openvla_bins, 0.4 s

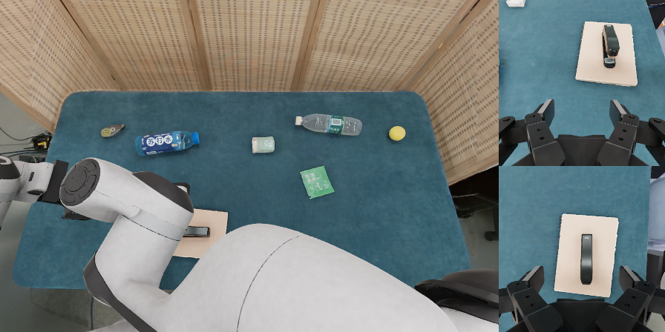R -176 131 665, 16 34 93, 0 94 -34, 85. L -395 91 746, 64 29 71, 0 93 -38, 64. Camera 879, 0 -37 -93

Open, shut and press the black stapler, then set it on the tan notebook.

128 128 128 127 127 127 254 128 128 128 128 128 128 193
